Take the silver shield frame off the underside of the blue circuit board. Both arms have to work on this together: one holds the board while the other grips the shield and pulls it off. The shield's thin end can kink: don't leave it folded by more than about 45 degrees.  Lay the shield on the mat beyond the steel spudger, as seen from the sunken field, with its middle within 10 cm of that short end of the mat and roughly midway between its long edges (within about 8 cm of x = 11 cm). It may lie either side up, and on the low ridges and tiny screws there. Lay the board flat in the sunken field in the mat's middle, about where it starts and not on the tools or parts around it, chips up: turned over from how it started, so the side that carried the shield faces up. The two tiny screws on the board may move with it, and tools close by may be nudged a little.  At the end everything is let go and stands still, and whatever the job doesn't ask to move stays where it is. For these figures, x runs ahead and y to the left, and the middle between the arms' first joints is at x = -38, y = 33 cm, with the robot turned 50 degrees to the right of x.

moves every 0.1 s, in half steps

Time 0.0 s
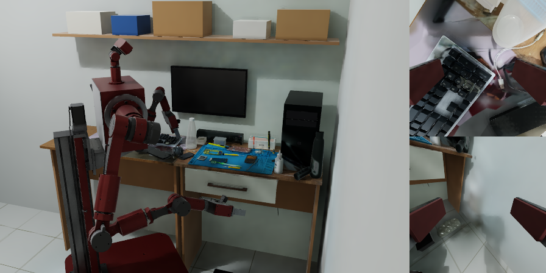C520 R537710596587535534545471416091e409692524 L456695792529595511536500407092e402695778

L519496472495502498500e519498485
R500502496 L565476398485510494500e566486450
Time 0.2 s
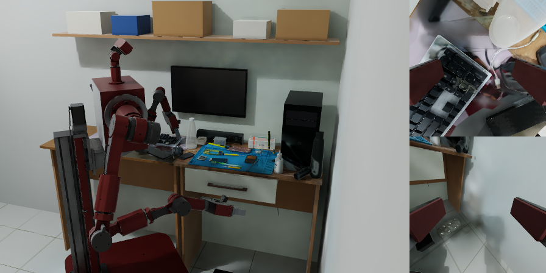C520 R537709596587535534545471415091e409692524 L459694787530595508535497407092e406695775

R500502496 L604446320476520490500e613468411
L612416284474526489500e630448388
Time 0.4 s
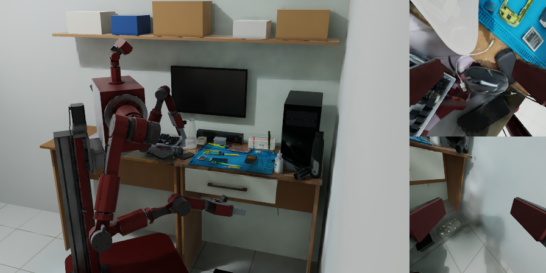C520 R537709596587535534545471415091e409692524 L470688766533594496528486405092e418691765

L588404299480524488500e617438393
L551426365490518490500e576452426
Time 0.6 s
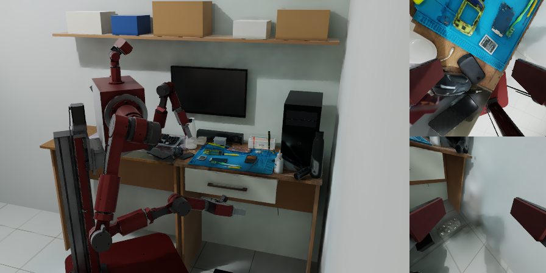C520 R537709596587535534545471415091e409692524 L478679747536592487519479404092e428685755

L520466446497508495500e529478470
L506492490
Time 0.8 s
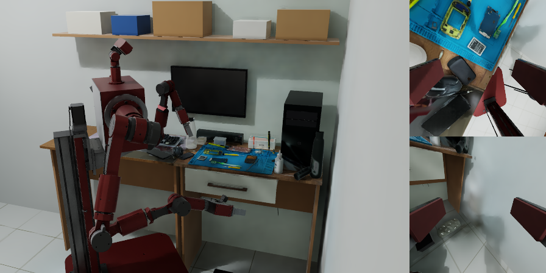C520 R537709596587535534545471415091e409692524 L479677742536592485517478404092e431684752

hold
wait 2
L503496501
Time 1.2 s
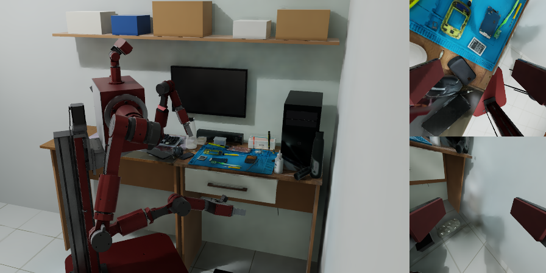C520 R537709596587535534545471416091e409692524 L479677742536592485517478404092e431684752

L508498498e503496501
L524502489502504499500e506496499
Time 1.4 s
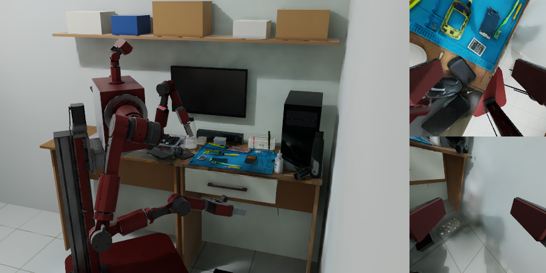C520 R537709596587535534545471416091e409692524 L480677742536592485517478404092e431683752

L545506482504510500500e510492497
L566510475505512502500e514486497
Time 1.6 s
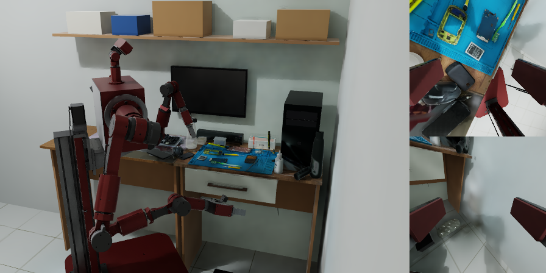C520 R537709596587535534545471416091e409692524 L486678740535592486513480403092e432682752

L583516468506514499500e519484497
L592524468508518498500e518484495
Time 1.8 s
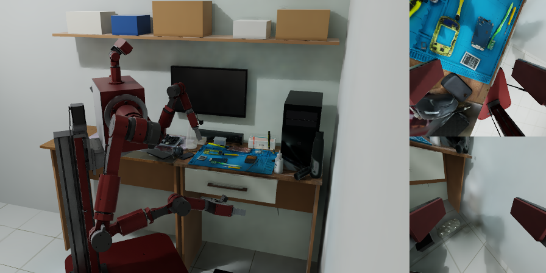C520 R537709596587535534545471416091e409692524 L495680737535593486507483402092e434681751

L596532468511518499500e519480494
L599538468511518499500e522478495
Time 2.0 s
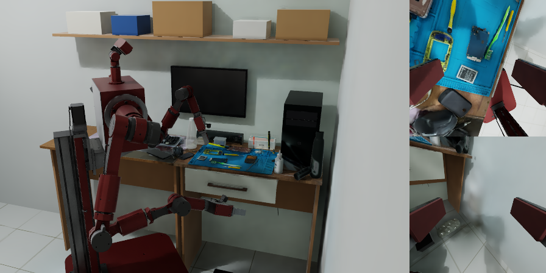C520 R537709596587535534545471416091e409692524 L506684733534593487500487401092e436679751

L596546470512520498500e522478495
L589550476513520499500e521478493
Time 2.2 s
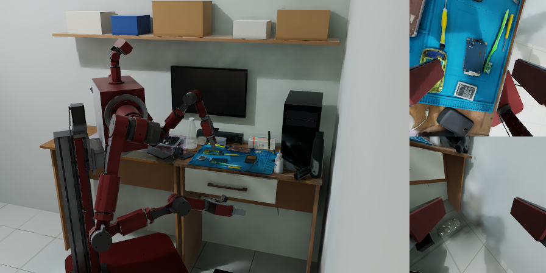C520 R537709596587535534545471416091e409692524 L516690730534594489492491401092e438677750

L581550481512518500500e519478494
L567546486511516499500e516482496
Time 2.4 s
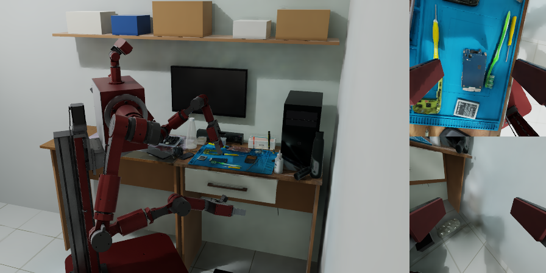C520 R537709596587535534545471416091e409692524 L522694729533594490487495401092e440675750

L553542489508514498500e511486496
L537532493506510499500e508490498
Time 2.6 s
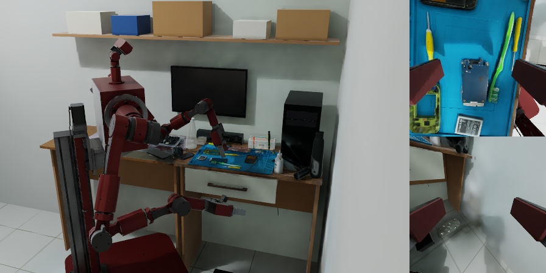C520 R537709596587535534545471416091e409692524 L528699727533594492481498402092e441674749

L521518497504506500500e506494499
L509506500e502498499
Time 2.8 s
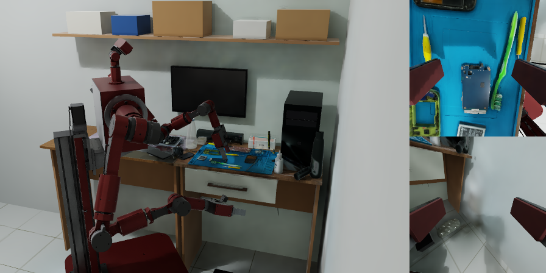C520 R537709596587535534545471416091e409692524 L530701727533594492479500402092e442673749

hold
hold
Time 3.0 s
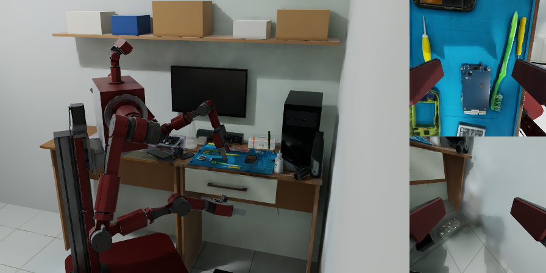C520 R537709596587535534545471416091e409692524 L530701727533594493479500402092e442673749

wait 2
L499508503e496504502
L496526509e489512506
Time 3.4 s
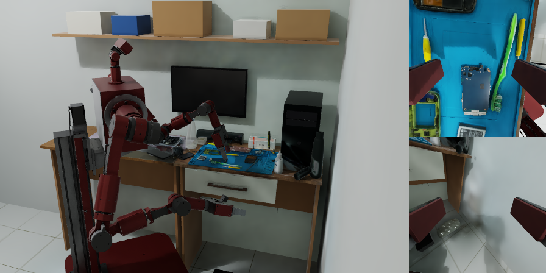C520 R537709596587535534545471416091e409692524 L531702727533594492478500402092e441673749

L494530510503500501500e488512507
L494518506e495506503
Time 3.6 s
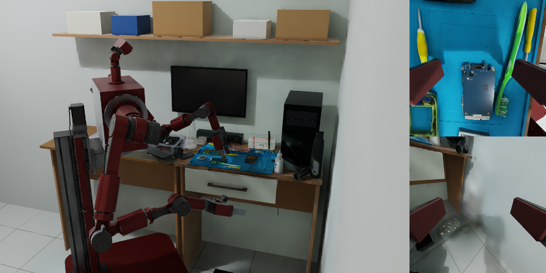C520 R537709596587535534545471416091e409692524 L530705728533594493479501402092e440674750

hold
hold
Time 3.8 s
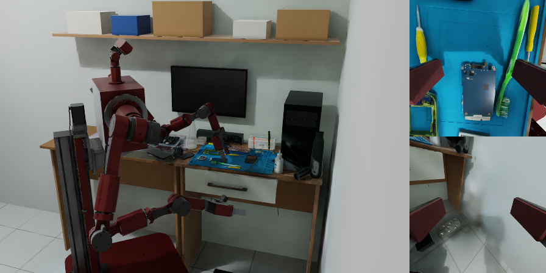C520 R537709596587535534545471416091e409692524 L530705728533594494478501402092e440675750

hold
hold
L500502500498500501473
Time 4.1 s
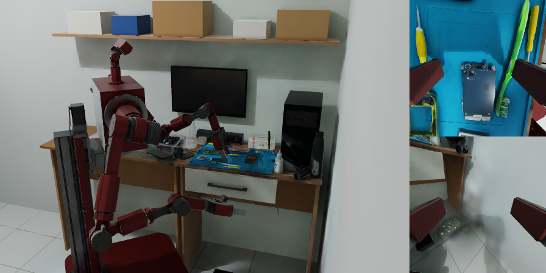C520 R537709596587535534545471416091e409692524 L530705728533594494479501402083e440675750

L500506500498500501473
L500510500497500499491
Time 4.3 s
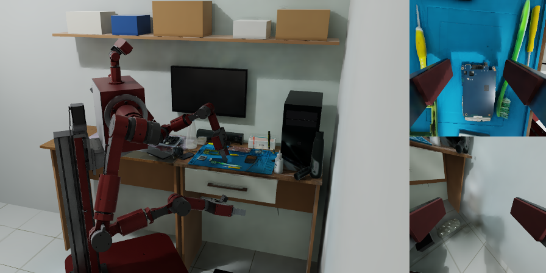C520 R537709596587535534545471416091e409692524 L530706728533594493479500402067e440675750

L500514500
L500516500
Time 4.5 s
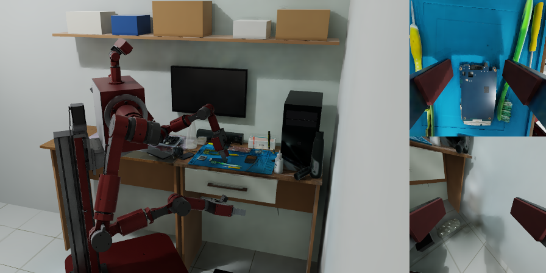C520 R537709596587535534545471416091e409692524 L530707728533594492479500402066e439676750

L500518500
L498514501
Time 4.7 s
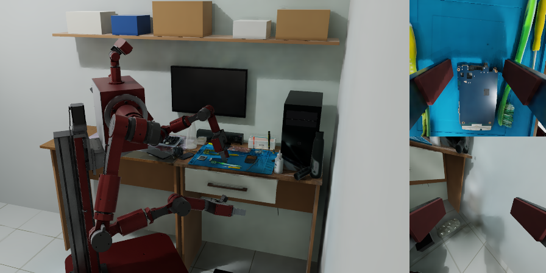C520 R537709596587535534545471416091e409692524 L530709728533594492479499402066e439676750

L498510501
L500504500500502500477
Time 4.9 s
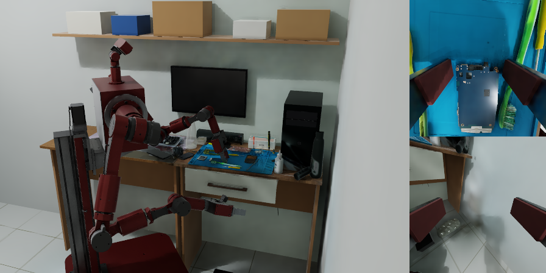C520 R537709596587535534545471416091e409692524 L530710728533594492478499402061e438677750

L500502500500502500477
L500500500500500500489
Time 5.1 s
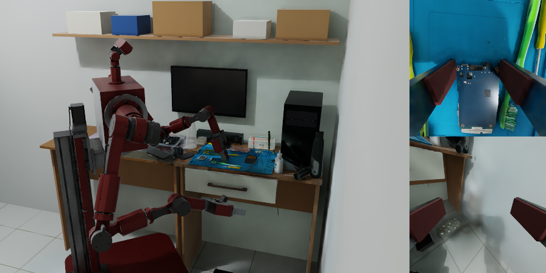C520 R537709596587535534545471416091e409692524 L530710728533594492478499402055e438677750

L500500500500500500489
L500500500500500500489
R510476538504498516500 L501472502485492494490
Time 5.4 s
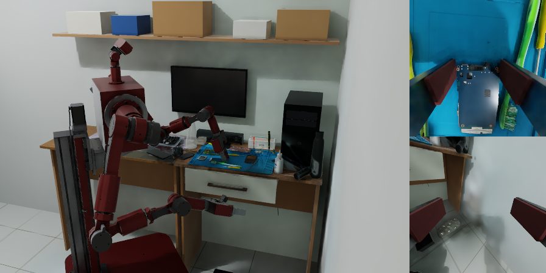C520 R537709596587535534545471416091e409692524 L530710728533594492478499402055e438677750

R516452575508496532500 L502444499473484488490
R523434592510496535493 L501436502468480488490
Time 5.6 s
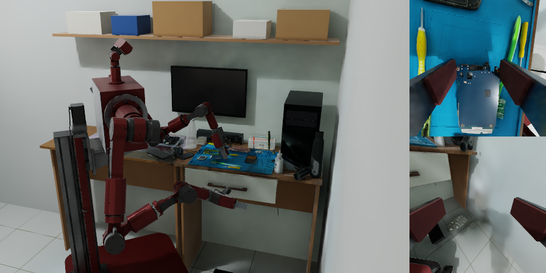C520 R538705604582545536549478416092e419698530 L530704728538591485483491402055e437678750

R522436590509496536493 L498436505468480488490
R521434593510496535494 L499436507468482488490
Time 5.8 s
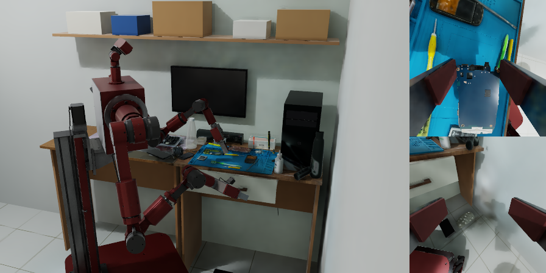C520 R541698615572557539553490416085e440704547 L530695730545586476492477403055e435679749

R521434593510496535495 L501436506468482488490
R521434593510496535494 L501434506468480488490
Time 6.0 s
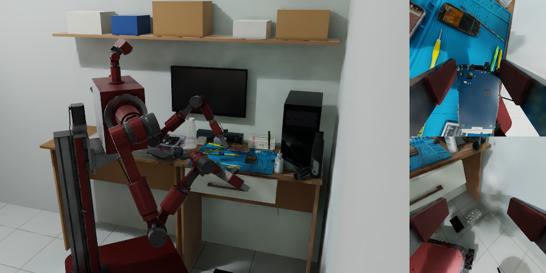C520 R543692625563565542555501417081e458705562 L530688730551581470497466406055e434680748

R523434592510496535495 L501434506468482488490
R521434593510494535494 L501434506468482488490
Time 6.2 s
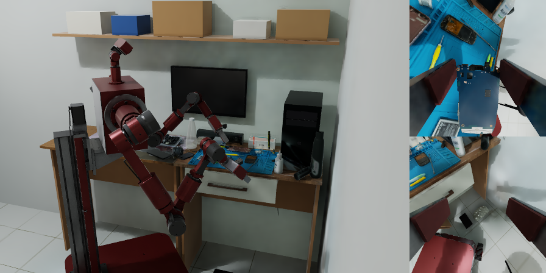C520 R544687632556570545556509417078e470702574 L531683731555576465501458409055e434681746

R520436594510494535495 L501432506468480488490
R519436592510496535494 L501432506470482487490
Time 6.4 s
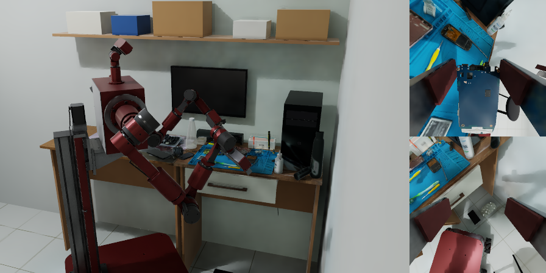C520 R546681642544575548555519419075e483695587 L531676732561569461505448415055e433681744

R519436592511496537495 L501434506470482487490
R519436592511496537494 L501434506468480488490
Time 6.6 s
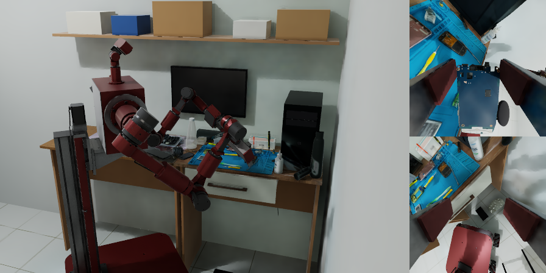C520 R549673654530580553552533421069e493684600 L531667733569559458509436424055e433681740

R518436591509494536495 L501434506467482486490
R510462552504496520500 L499462503482490492490
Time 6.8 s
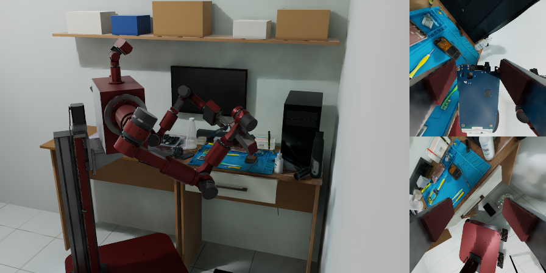C520 R550667662520581555549541423067e499676607 L531661733574552456510428431055e432681737

R503486514 L500490500
L500500500
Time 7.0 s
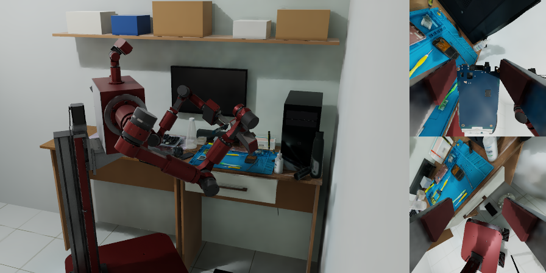C520 R551666663519581556549541423067e500674608 L531660733574551456510427432055e432681736

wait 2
L502502492493500499490e495504496
L504510475471498498490e478516485
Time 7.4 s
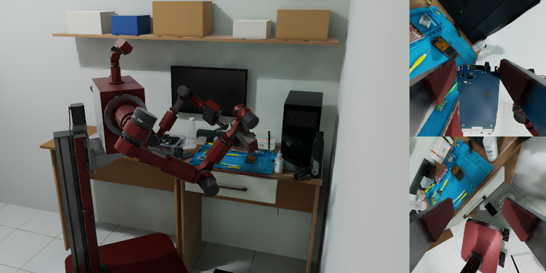C520 R551666663519581556549542423067e500674608 L531660732575548454510423436055e431682735

L506516458444494499490e456530469
L505518456420490500490e438538459
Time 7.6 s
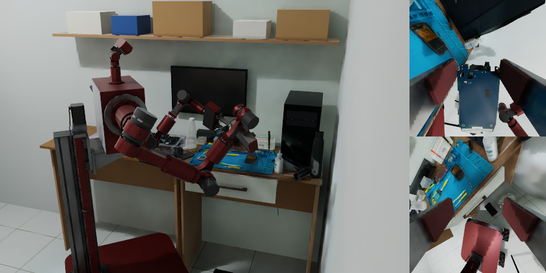C520 R551666663519581556549542423067e500674608 L532662728576539448510414450055e428684733

L502516471407484501490e427542451
L498518501399478503490e420538446
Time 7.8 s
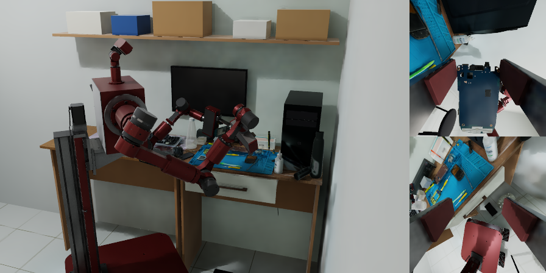C520 R551666663519581556549542423067e500674608 L533663725580515442513401493055e418689726

L492522532398474506490e420532446
L488530552409472509490e427524451
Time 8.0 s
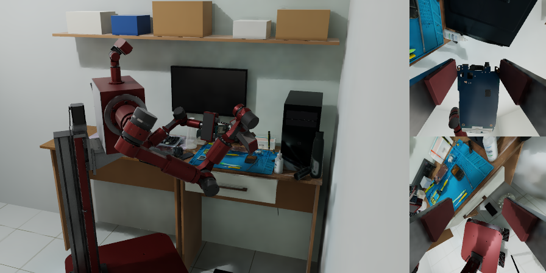C520 R551666663519581556549542423067e500674608 L532665729586496449514406530055e410692721

L485532556429474507490e441516459
L488524541457484505490e463508475
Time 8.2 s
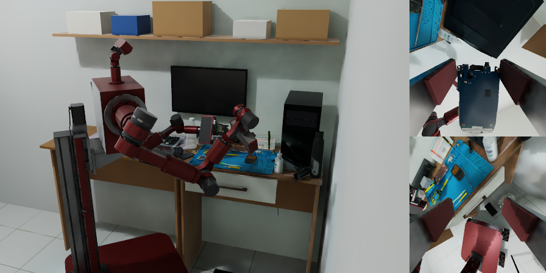C520 R551666663519581556549542423067e500674608 L531667734589489457513413548055e405693718

L495512516483494502490e486502492
hold
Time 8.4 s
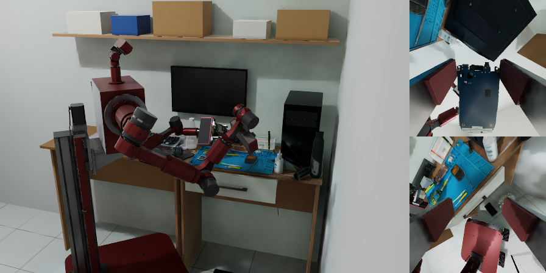C520 R551666663519581556549542423067e500674608 L530670736591487460513418555055e403694717

hold
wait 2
R499498514505502504500e496498509
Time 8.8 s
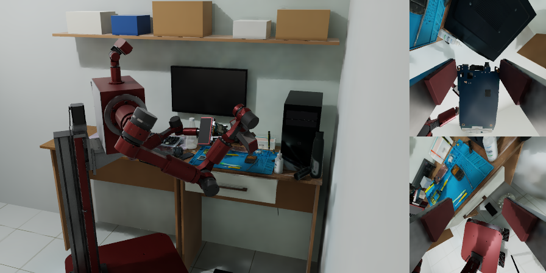C520 R551666663519581556548542423067e499674609 L530669736591487460512418555055e403694717

R497494549513506516500e490490531
R494492597524508530500e479478557
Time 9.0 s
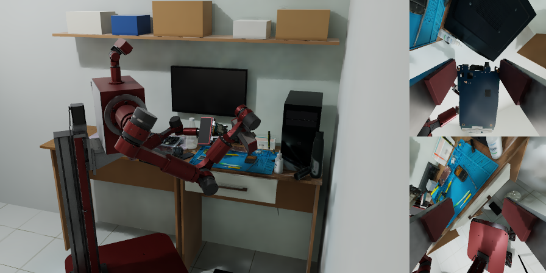C520 R550666670514579560542551425067e498673613 L530669736591487460512418555055e403694717

R482488638531510544500e467466577
R461486665534508554500e457458588
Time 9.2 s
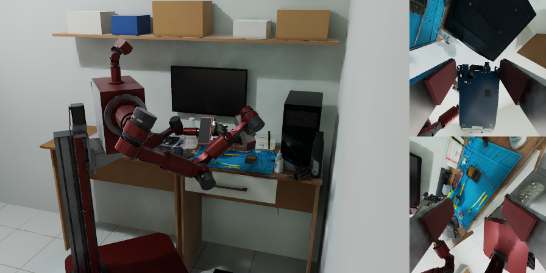C520 R548665685502572569528566430067e494669621 L530669736591487460512418555055e403694717

R438484678532506558500e449454590
R416484676526502559500e448452583
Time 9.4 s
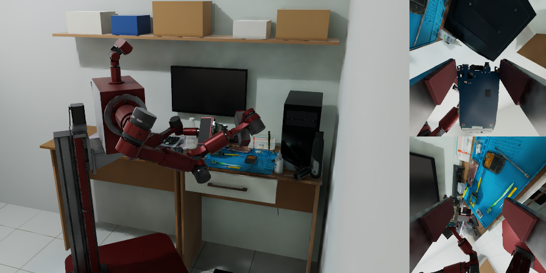C520 R541664704489563577510578438067e489664630 L530669736591487460512418555055e403694717

R408482660521498555500e450454571
R414484627512496543500e458464553
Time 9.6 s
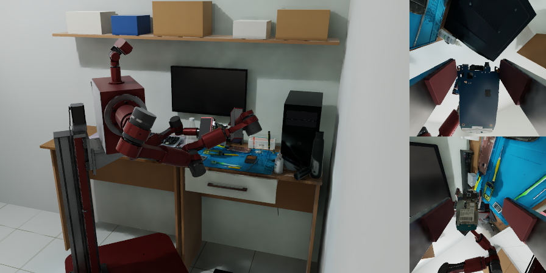C520 R532662719477555581495582443067e484660637 L530669736591487460512418555055e403694717

R441490576507498526500e473478531
R475494530503500510500e488492511
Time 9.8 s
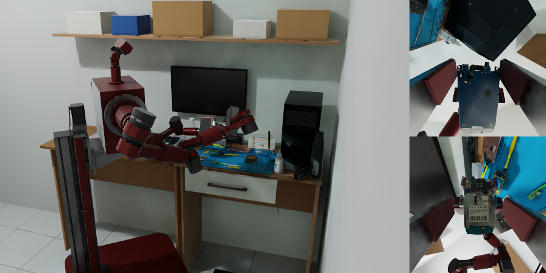C520 R526661726473551581490583444067e482658639 L530669736591487460512418555055e403694717

R496498505
hold
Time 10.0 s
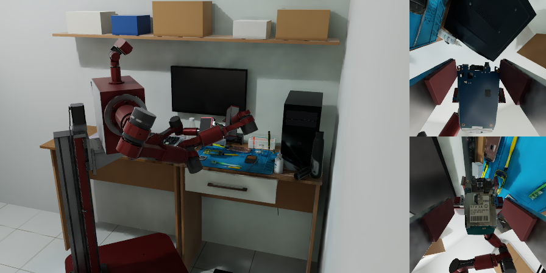C520 R526661726473551581489582445067e481658640 L530669736591487460512418555055e403694717

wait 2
R495506507e496502500
R485516518503498501500e488508502
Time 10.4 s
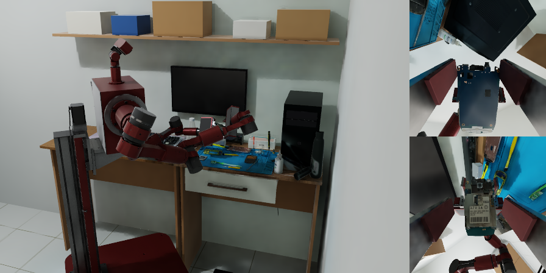C520 R526662727473551582489583445067e481658640 L530669736591487460512418555055e403694717

R482518517504496500500e483510502
R489510508e489506501
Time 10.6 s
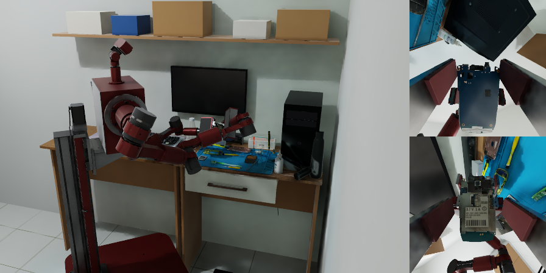C520 R525663728472550582490583446067e480659640 L530669736591487460512418555055e403694717

R496502502
hold
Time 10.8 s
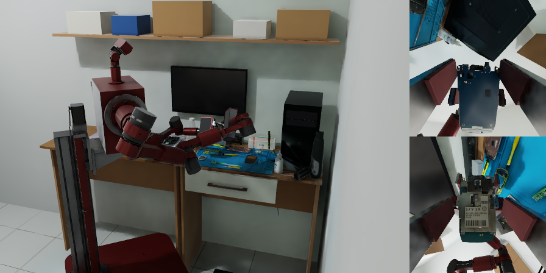C520 R524663728472550582490583446067e479659640 L530669736591487460512418555055e403694717

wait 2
R499500503
R497502504
hold
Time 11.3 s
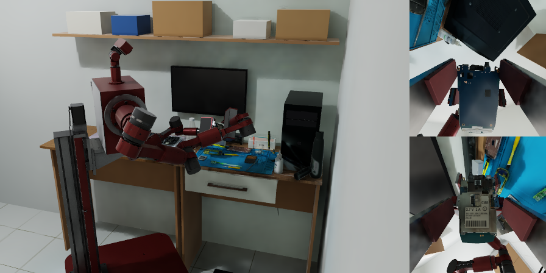C520 R524663729472550582490583446067e479659640 L530669736591487460512418555055e403694717

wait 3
R498500501
hold
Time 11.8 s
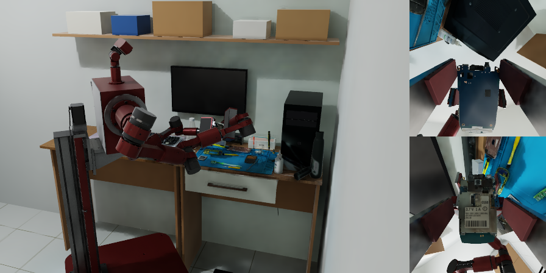C520 R524664729472550582490584446067e479659640 L530669736591487460512418555055e403694717

hold
hold
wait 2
